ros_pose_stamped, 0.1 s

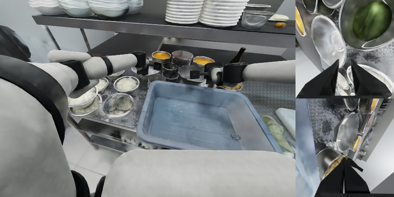R 571 -277 182, 78 -19 -60, 62 7 78, 0. L 685 85 123, 56 -5 -83, -83 6 -56, 32. Base. Camera 64 60 506, 70 0 -72, 1 -100 1
right_pose: {position: {x: 0.5713, y: -0.2765, z: 0.1817}, orientation: {x: 0.638, y: 0.626, z: 0.239, w: 0.380}}
right_gripper: {position: 0.0000}
left_pose: {position: {x: 0.6849, y: 0.0847, z: 0.1228}, orientation: {x: -0.649, y: 0.702, z: -0.219, w: 0.194}}
left_gripper: {position: 0.0316}
base: {forward: 0.0000, left: 0.0000, turn_left: 0.000}

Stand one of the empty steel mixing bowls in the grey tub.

right_pose: {position: {x: 0.5729, y: -0.2727, z: 0.1819}, orientation: {x: 0.634, y: 0.633, z: 0.250, w: 0.367}}
right_gripper: {position: 0.0320}
left_pose: {position: {x: 0.6849, y: 0.0850, z: 0.1227}, orientation: {x: -0.650, y: 0.701, z: -0.218, w: 0.195}}
left_gripper: {position: 0.0323}
